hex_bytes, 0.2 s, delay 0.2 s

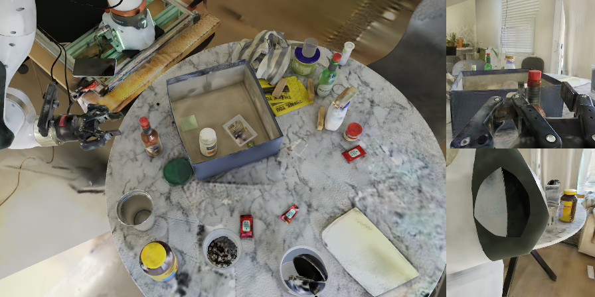R -284 819 493, 99 -14 2, 2 -2 -100, 53. Camera 985, 0 89 45, 100 0 0

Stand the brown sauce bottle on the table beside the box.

80080080080080080068F
